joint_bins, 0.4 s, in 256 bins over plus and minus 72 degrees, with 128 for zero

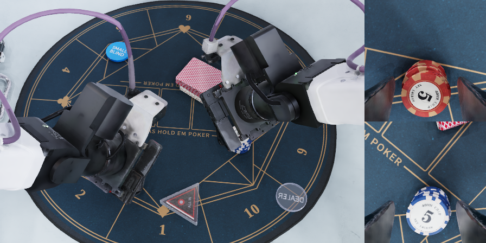R joints 37 103 60 -12 -1 0, 326 -57 43, 45 36 -82, 61 -79 -2, 58. L joints -38 82 34 -7 -2 -1, 239 125 27, 47 -32 -82, -58 -81 -1, 58. Camera -127 16 731, 56 2 -83, 4 -100 0

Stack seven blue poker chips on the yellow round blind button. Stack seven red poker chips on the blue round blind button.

128 129 128 129 128 128 171 128 128 128 128 128 128 171
